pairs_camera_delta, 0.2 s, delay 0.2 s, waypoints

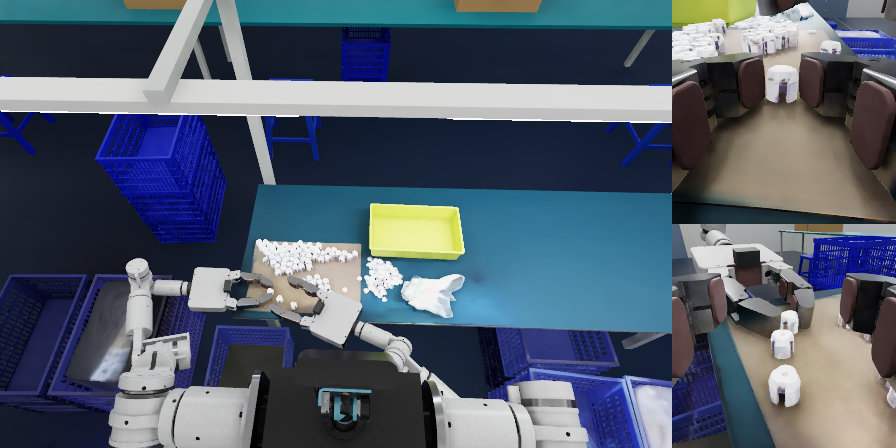R -190 249 1347, -88 -30 37, 47 -72 52, 101. L -238 249 1411, 99 5 14, 3 85 -53, 31. Camera 1332, -1 -55 -83

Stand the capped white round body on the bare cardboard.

R: position x=-7 y=+8 z=+19 rotation rx=-0.2 ry=+0.2 rz=+0.0 grip=-1 | L: position x=+0 y=+0 z=+0 rotation rx=+0.0 ry=+0.0 rz=+0.0 grip=+19
